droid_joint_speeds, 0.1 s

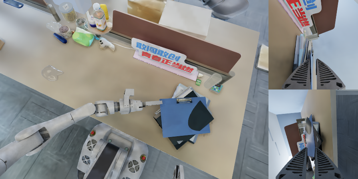R joints -129 -8 35 -116 125 -36 3, 203 -385 113, 96 14 -25, -27 17 -95, 24. L joints 42 20 48 -69 -105 22 -10, 485 -167 120, 53 -83 -17, -9 -26 96, 18. Base. Camera 211 -126 949, 32 14 -93, 41 -91 0

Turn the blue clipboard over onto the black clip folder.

[0.00, 0.00, 0.00, 0.00, 0.00, 0.00, 0.00, 0.79, 0.08, 0.11, -0.04, -0.19, 0.00, 0.00, 0.03, 0.83, 0.000, 0.000, 0.00]
